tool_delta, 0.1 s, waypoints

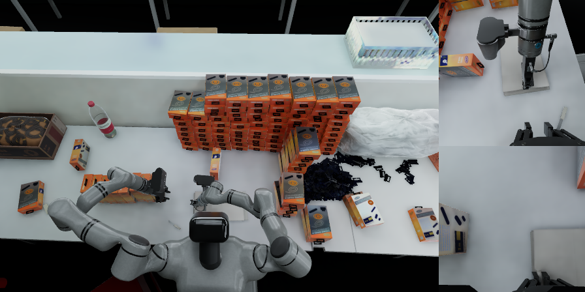R -144 1333 455, -33 93 15, 94 33 2, 9. L -267 1169 447, 35 93 13, -9 17 -98, 25. Camera 1372, -1 85 52, 100 2 0

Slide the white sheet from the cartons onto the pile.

R500499505500500500491 L501500500500500501501
